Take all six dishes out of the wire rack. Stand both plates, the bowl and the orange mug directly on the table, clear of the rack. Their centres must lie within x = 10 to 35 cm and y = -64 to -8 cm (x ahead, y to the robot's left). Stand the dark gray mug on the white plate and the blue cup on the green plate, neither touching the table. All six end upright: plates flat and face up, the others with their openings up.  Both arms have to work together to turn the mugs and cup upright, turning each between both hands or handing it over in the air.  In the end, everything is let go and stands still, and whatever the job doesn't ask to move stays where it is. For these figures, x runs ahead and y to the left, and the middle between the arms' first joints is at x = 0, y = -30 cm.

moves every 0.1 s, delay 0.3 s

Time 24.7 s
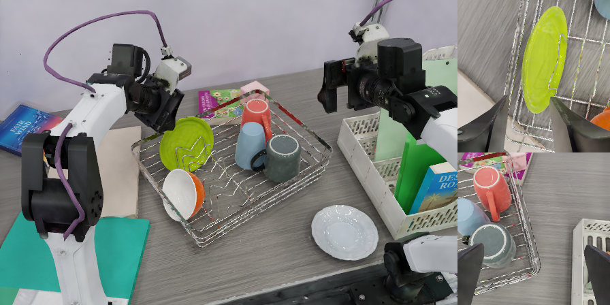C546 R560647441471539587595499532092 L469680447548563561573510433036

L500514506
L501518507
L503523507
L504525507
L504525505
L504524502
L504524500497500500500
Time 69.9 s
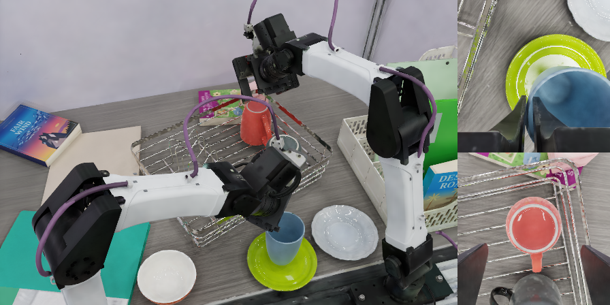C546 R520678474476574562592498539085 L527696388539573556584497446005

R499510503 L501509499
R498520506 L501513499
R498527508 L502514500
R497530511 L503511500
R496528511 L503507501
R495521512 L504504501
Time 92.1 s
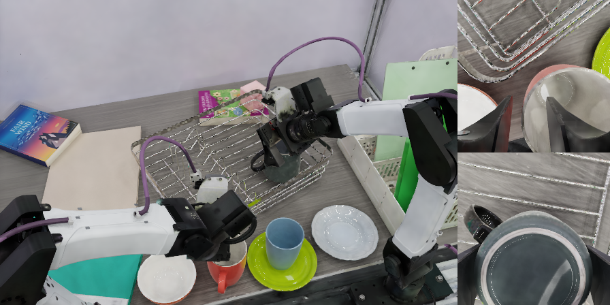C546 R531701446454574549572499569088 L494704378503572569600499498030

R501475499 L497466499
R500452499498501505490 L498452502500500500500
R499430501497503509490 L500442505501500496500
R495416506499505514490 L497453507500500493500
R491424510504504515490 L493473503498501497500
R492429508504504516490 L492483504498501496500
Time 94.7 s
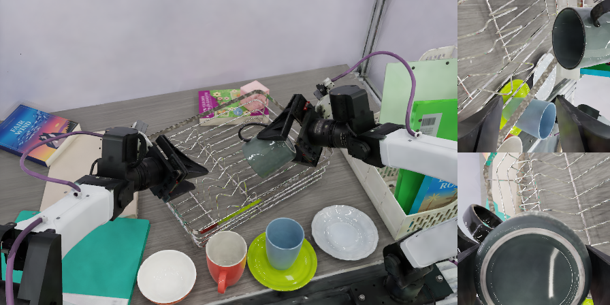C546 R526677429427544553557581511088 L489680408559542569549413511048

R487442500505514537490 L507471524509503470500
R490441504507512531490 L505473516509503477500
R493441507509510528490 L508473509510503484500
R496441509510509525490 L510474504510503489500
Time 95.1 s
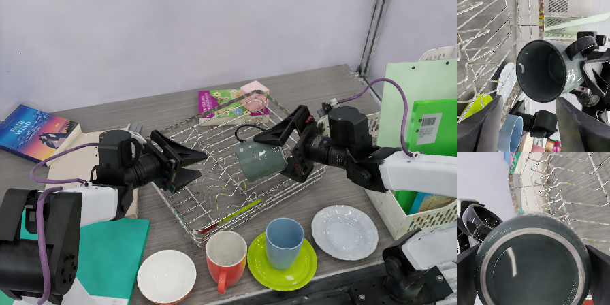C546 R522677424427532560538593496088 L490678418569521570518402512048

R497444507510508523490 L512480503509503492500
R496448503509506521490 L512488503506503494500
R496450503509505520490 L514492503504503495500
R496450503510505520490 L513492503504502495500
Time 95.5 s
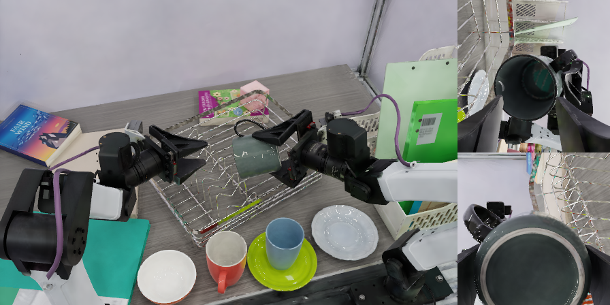C546 R521675424428525565526596492088 L491674421570510571506400508048

R497450503510505520490 L513491505505501495500
R497451503510504519490 L510490505505501496500
R498452504510503517490 L506490504506500498500
R498453505511502515490 L504490504506500499500
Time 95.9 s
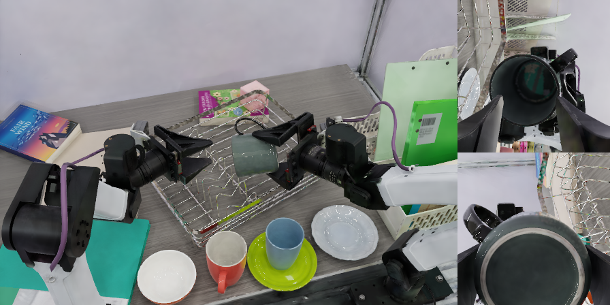C546 R520675423429522567520597489088 L494673421572507569501400509048

R498454505511502514490 L503490504506500499500
R498455504511501513490 L503491503505501499500
R498456504510501513490 L504491502505501499500
R497458503510501512490 L504493502505501500500
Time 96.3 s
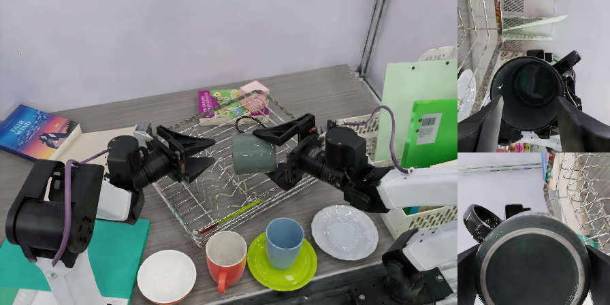C546 R520674423430519569516598489088 L495673421572505570499400508048

R498461503509501511490 L503493502504501500500
R498465502509500509490 L501495502
R498471502507500508490 L500496502
R498478502505500506490
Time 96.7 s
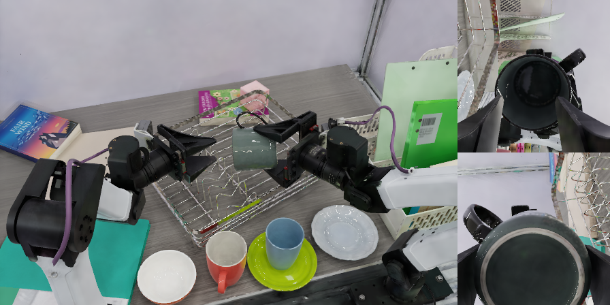C546 R520670423430514570511599491088 L496672421572502569498400506048

R498487501503500503490
R499496501
R500503500 L499502500
R500505500
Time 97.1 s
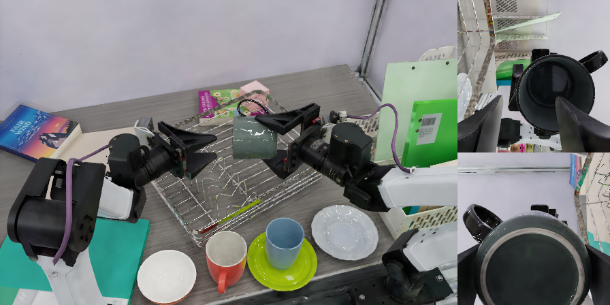C546 R520663424430505571505600497088 L496670422572501569498400504048

R500505500
R500505500
R500505500 L499502501
R500505500
R500505500
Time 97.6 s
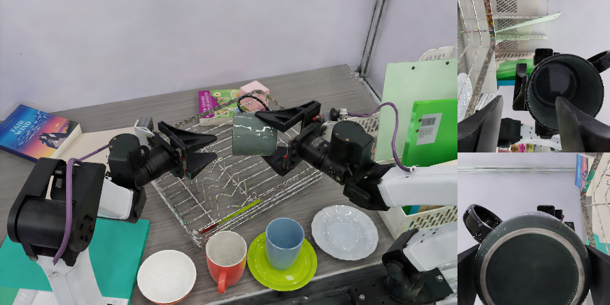C546 R520662424430503571503600498088 L496670422572501569498400503048

R500505500
R500504500
R500503500
hold
hold
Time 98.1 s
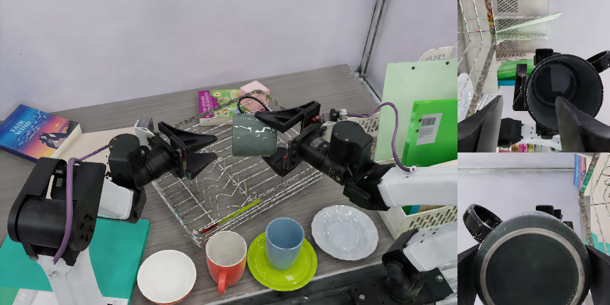C546 R520662424430504571504600498088 L496671422572501569498400503048

hold
L506504503
L512507505499501499500
L520507505
L525503501
L525495499
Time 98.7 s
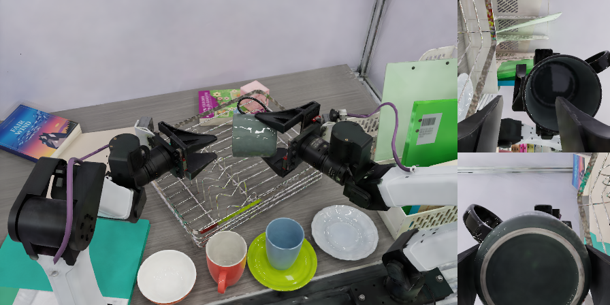C546 R520663424430505571504600497088 L496671422572501569498400504048

L516491500503499499500
L512492502503498499500
L510495501
L511496500
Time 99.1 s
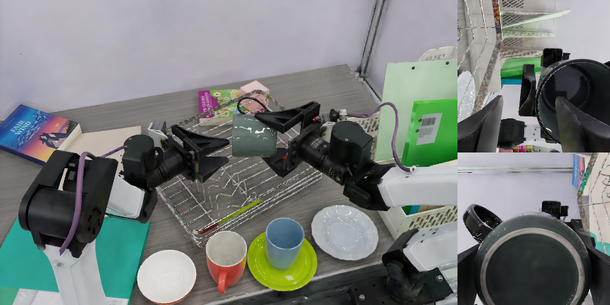C546 R520663424430505571504600497088 L503674423574503567499400506048

L513497499
L512497500
L512497500
L511497500
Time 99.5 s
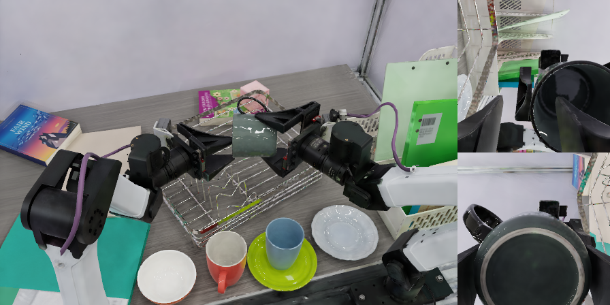C546 R520663424430505571505600497088 L506673423573503568499400505048

L508497500
L505498500
L503498500
L502498499
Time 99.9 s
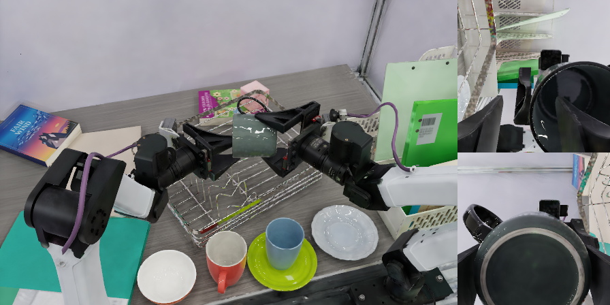C546 R520663424430505571505600497088 L509673423573502568499400505048

L503498499
L503498499
L503498499
L502498499
L501497499
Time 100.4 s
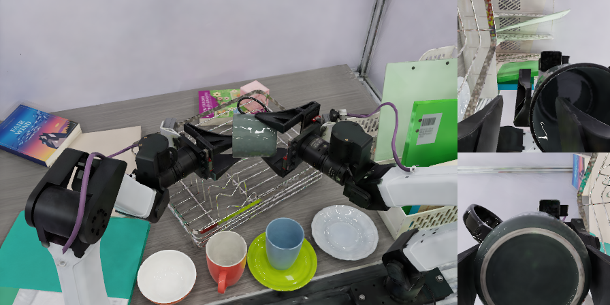C546 R520663424430505571505600497088 L509673423572502569499400505048

L500497500
L500498500
hold
hold
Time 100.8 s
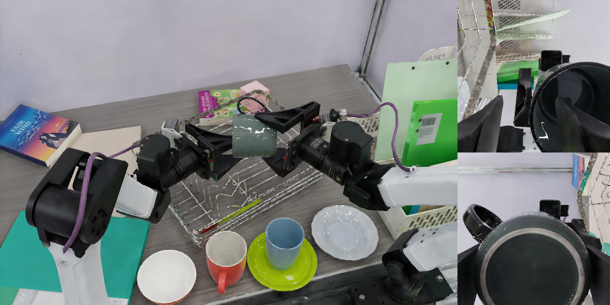C546 R520663424430505571505600497088 L510673423573502569499400504048

hold
hold
hold
L500500500499500500460
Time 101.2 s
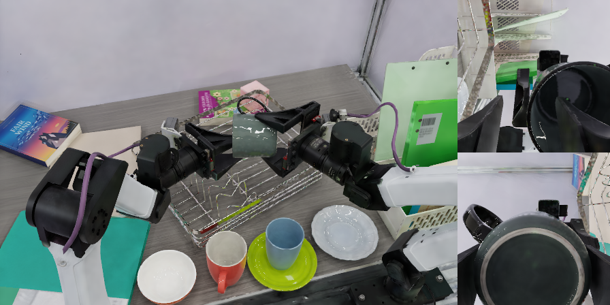C546 R520663424430505571505600497088 L510673423573501569498400503048

L500500500499500500460
L500500500499500500465
L500501500499500500494
L500501499499500500495
L500501499499500500495
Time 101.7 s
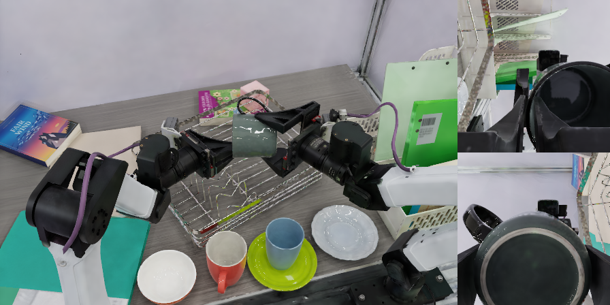C546 R520663424430505571505600497088 L510672423573501569498400503006

L500501500499500500495
R500500500500500500514
R500500500500500500506
R500500500500500500506
hold
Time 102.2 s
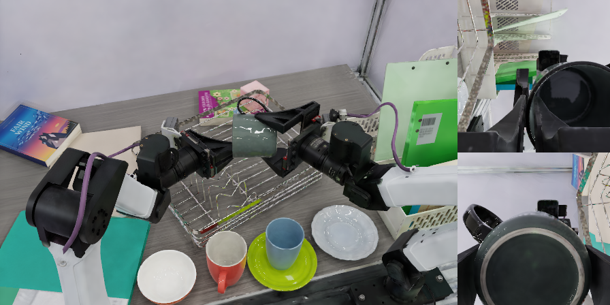C546 R520663424430505571505600497088 L510672423573501569498400503006

hold
hold
hold
R513500492
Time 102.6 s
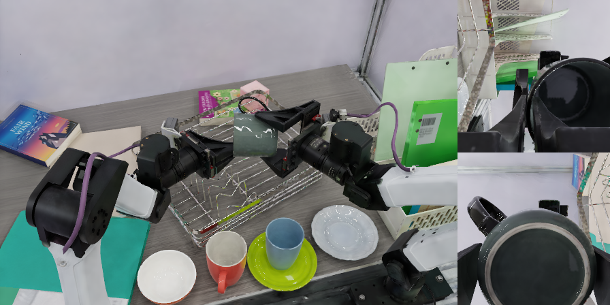C546 R520663424430505571505600498093 L510673423572502569498400504005

R526500484
R530500482
R529496492500499493500 L487500502501499501496
R524492506499499487500 L474502506502497504496
R519488520499499480500 L481506504504499511496
R514481528500498475500 L497507497506502516496
R510485529500496470500 L518503488509506521496
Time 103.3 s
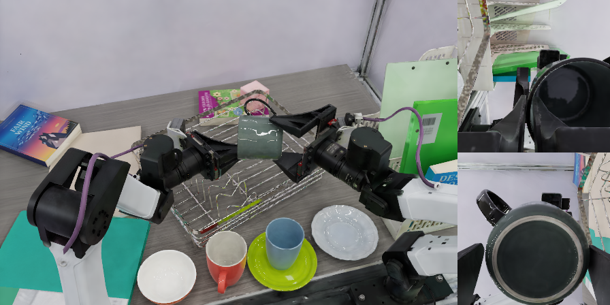C546 R529661420430505571507600499093 L511672422575501566498400505005

R508507529494494464500 L532489484514510522496
R507526529489494461500 L538478486518512522496
R510528528487495460500 L537474490519511522496
R512522524489495462500 L534479492518510523496
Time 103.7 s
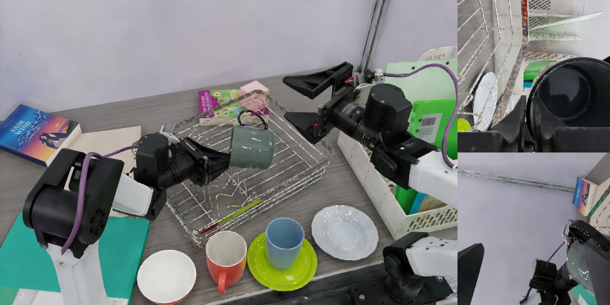C546 R534640432434505575521597512093 L510684421573520565518402509005

R515515522490495463500 L532484491517509523496
R517513522491496463500 L532486490516509523496
R518516523490497463500 L532485490516509523496
R520518522489497462500 L532484492516509522496
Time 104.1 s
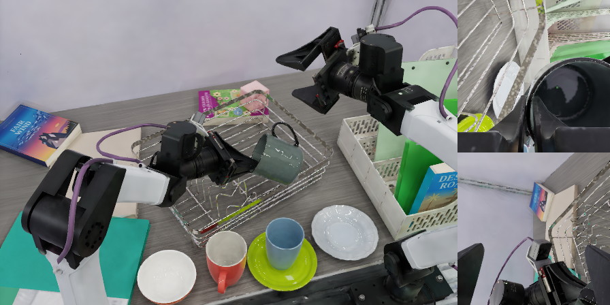C546 R535636445438526574548587510093 L522684418574531559542409495005

R523518522489498462500 L533484494515509522496
R526516523489499462500 L533489495514509522496
R527516521489500462500 L533496495513508523496
R524524508488500470500 L532502494512508524496
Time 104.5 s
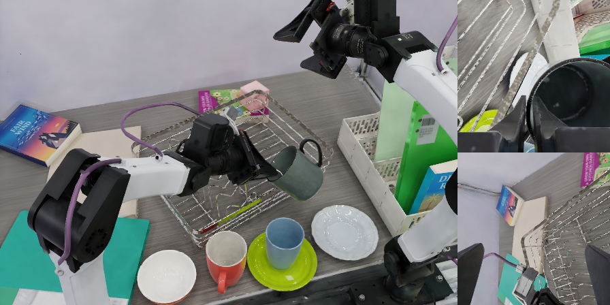C546 R535629457445540574570570514093 L531684414571543556562424481005

R522532495487500478500 L531503493511508524496
R519538484485500484500 L532500494511508524496
R515532484487501489500 L532497496511508523496
R513526486489501491500 L533496496512508522496
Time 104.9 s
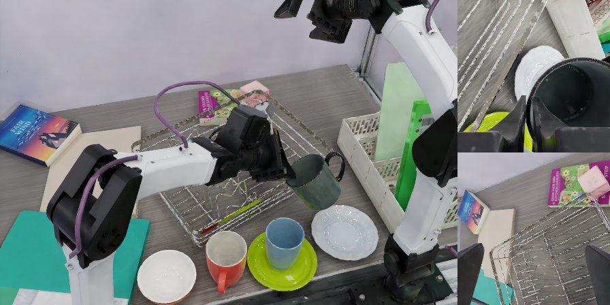C546 R537624466455548575583554515093 L540686411564554555575441470005

R512523488490501493500 L532497495511508522496
R510521489490501494500 L530499494511507523496
R508517490491500495500 L529501493510507523496
R505514492493500497500 L525505494510506521496
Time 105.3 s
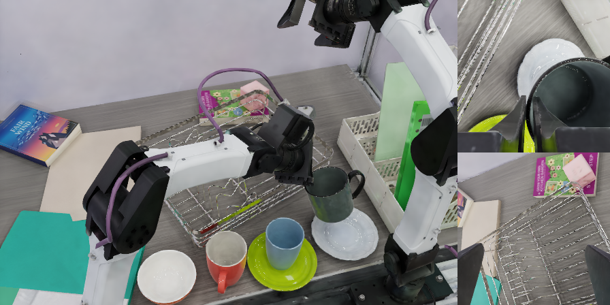C546 R539628465458555573586549513093 L550689409554564554584464459005

R502509494495500498500 L520507494508506519496
R500505497 L511505497507504514496
R499502499 L505506499505502509496
L501504501504500504496
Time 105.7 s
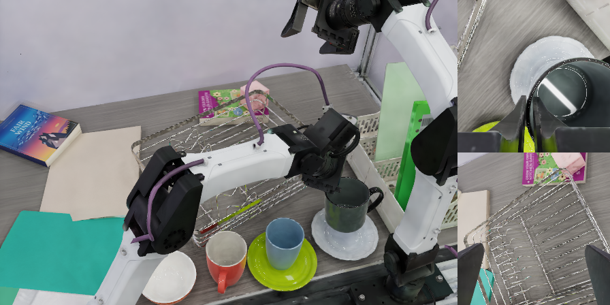C546 R542631463461561569589545510093 L560692406544571555585487449005

R498498502 L503502503504500501496
R498497502 L506502503504500499496
R499497501 L507505502503501499496
R499498500 L508507501503501498496
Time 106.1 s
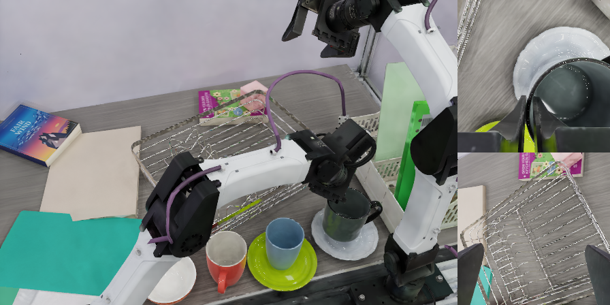C546 R542633462462563567589545509093 L560697406536575556585498447005

R499498500 L509508501503501498496
R499498500 L509509501503501498496
L509505501503501497496
L510502501504500497496
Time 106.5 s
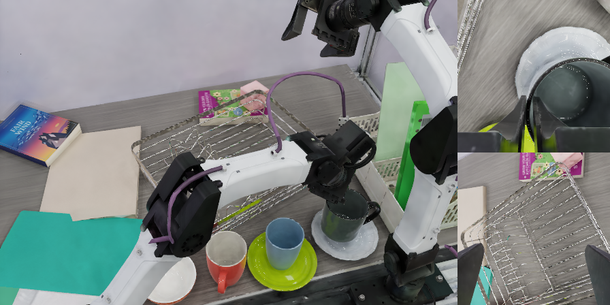C546 R542633462462563568589545509093 L560699406535575556585499447005

L509499501504500497496
L510496501504500496496
L510496500503501496496
L509497500503501497496
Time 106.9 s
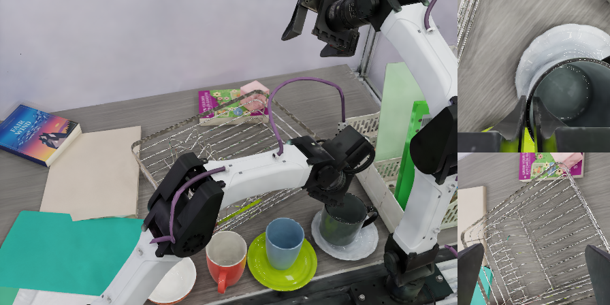C546 R542633462462563568589545509093 L559701406534575556585501447005

L508497500502501497496
L506496500502501498496
L503497501
hold
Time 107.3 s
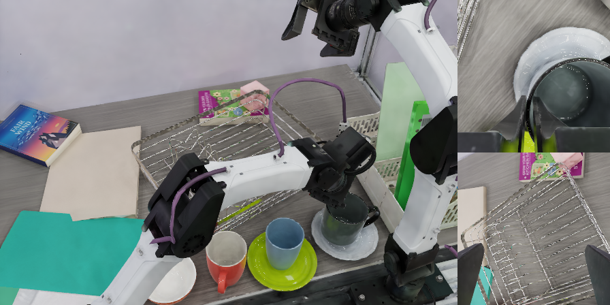C546 R542633463462563568589545509093 L561701406536574557585500447005

hold
hold
hold
L499503499500499499496
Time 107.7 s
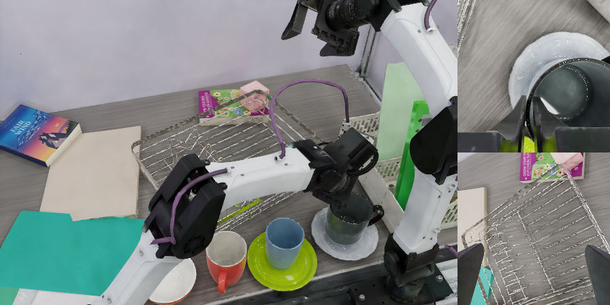C546 R542632463462562568589545509093 L562701406537573558584499446005

L500507498
L500506498
L501502499
L504499501501499497496
L503502500
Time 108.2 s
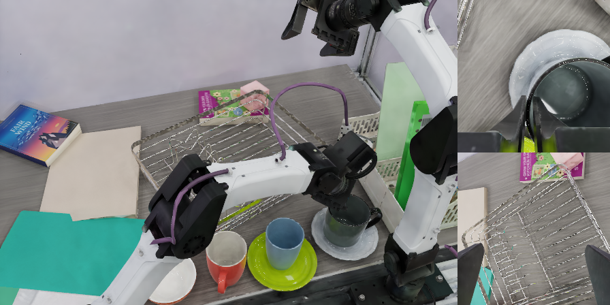C546 R542632463462562568589545509093 L561704405536574557584501446005

L502501499
L501504498
L500507497
L499506497
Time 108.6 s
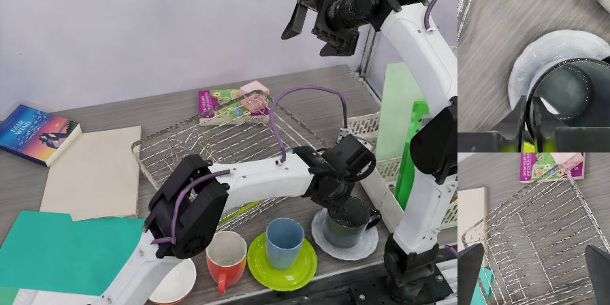C546 R542632463462562568589545509093 L562704406537572558584500446005

L497506496
L496506495
L496506495
L496505495498499502496
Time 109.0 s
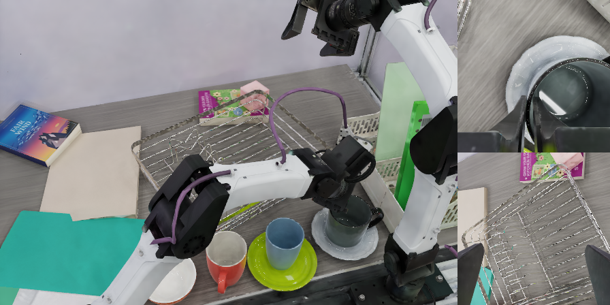C546 R542632463462562568589545509093 L563705407539571559584499446005

L495505495498499502496
L495505495498499502496
L495505495498500502496
L495505495498500503496
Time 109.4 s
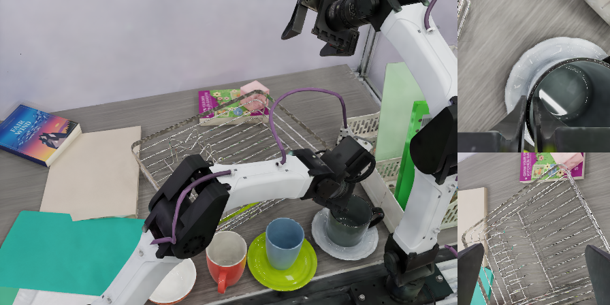C546 R542632463462562568589545509093 L563705407539570559584498446005

L495505495498500503496
L496505496498500503496
L495505496498501503496
L496505496498501503496
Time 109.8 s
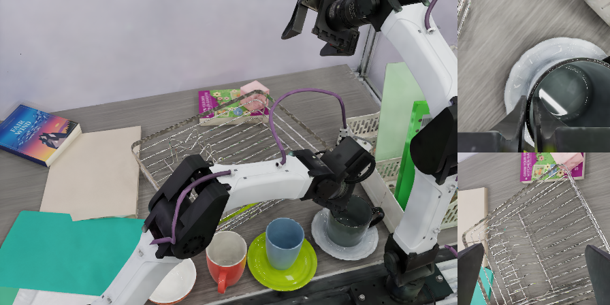C546 R542632463462562568589545509093 L563705407539570560585498447005

L496505496498501503496
L496504496498501503496
L496504496498501503496
L496504496498501503496
L497504496
L497503497
L498503497
L498503497
L498503498
L499503499
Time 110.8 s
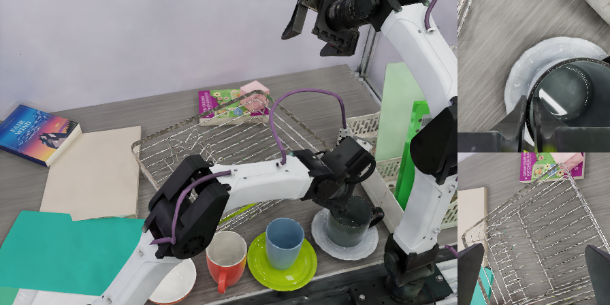C546 R542632463462562568589545509093 L563705406539570560585498448005

L499503500
L499503500
L499502500
L499502500
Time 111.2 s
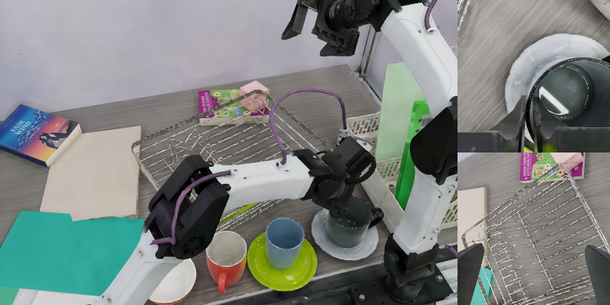C546 R542632463462562568589545509093 L563705406538571559585499447005

L499503500
L499502500
L499502500
L499502500
L499502500
L499502500500500500526
L499502500500500500526
L500502501500500500523
L508493507503499495500
L510490509504499494500
L510491509504499494500
L510491508504499494500
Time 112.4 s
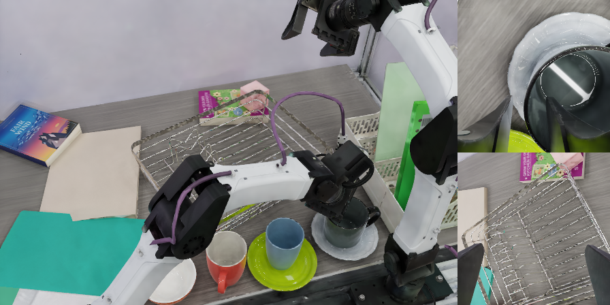C546 R542632463462562568589545509093 L560708403534576555584501446030

L508477507503499495500
L507463507503499496500
L502452504503499496500
L497443501503499496500
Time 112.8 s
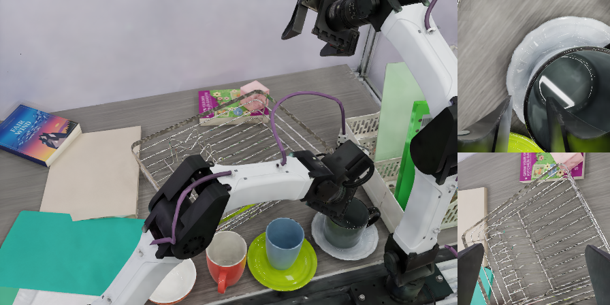C546 R542632463462562568589545509093 L561708404536575556584500446030

L486455495
L480461492
L481461492502499497500
L483466493502499497500
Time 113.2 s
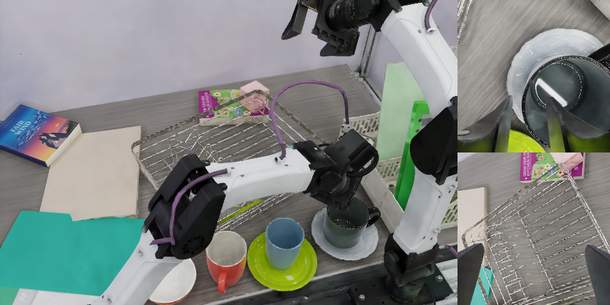C546 R542632463462562568589545509093 L561701404536574556584500446030

L486473495502499497500
L487479496
L488480496
L490478497502499497500
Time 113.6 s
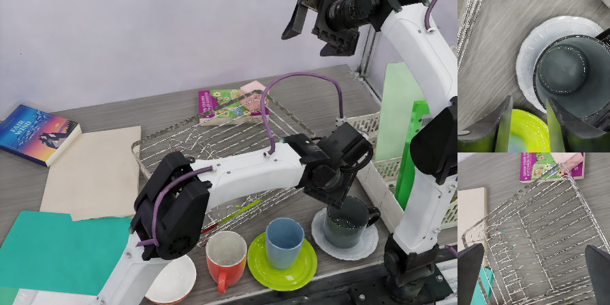C546 R542632463462562568589545509093 L557694402537574557584499446030

L490475498503499496500
L492475499503499496500
L494476500503499496500
L498477502503499496500
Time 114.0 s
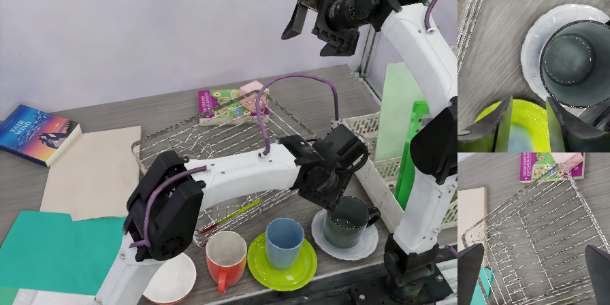C546 R542632463462562568589545509093 L554695400536575556584500446030

L498479502503499496500
L498480502503499496500
L498480502503499496500
L499481503503499497500
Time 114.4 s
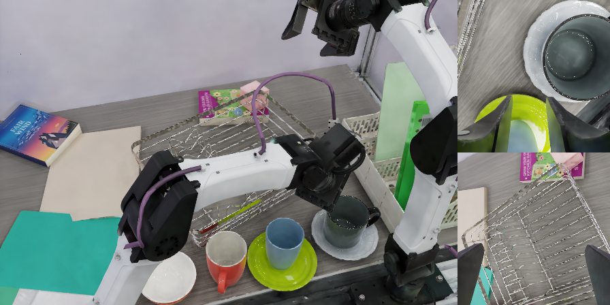C546 R542632463462562568589545509093 L553693399536575556584500446030

L499486503502499497500
L500494503
L500499503
L501500502
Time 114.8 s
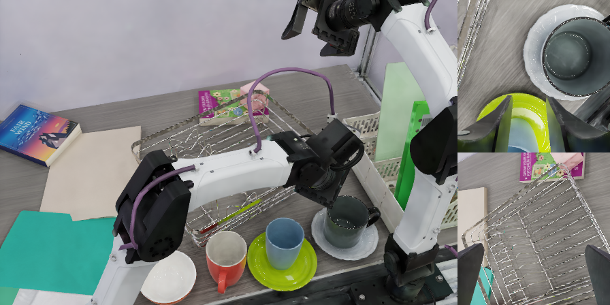C546 R542632463462562568589545509093 L552689399538573557584499446030

hold
hold
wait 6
L500502500
L500503500
